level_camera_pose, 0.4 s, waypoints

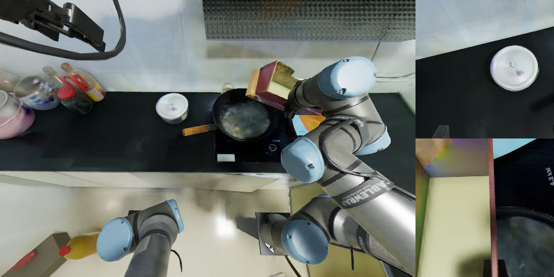R 318 444 383, 19 85 50, -28 53 -80, 5. L -265 173 315, -7 84 54, 97 18 -15, 87. Camera 773, 0 89 46, 100 0 0
R579611346519585550472553420005 L434543329493584554597518485087

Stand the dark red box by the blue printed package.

R588613339522585548462552424000
